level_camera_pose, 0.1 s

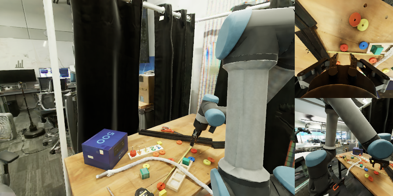R 269 474 772, -21 97 15, -58 0 -81, 41. Camera 541, 0 25 97, 100 2 0
R567618443479597515442500419041

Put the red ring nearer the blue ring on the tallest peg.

R569619442478597515441499419041
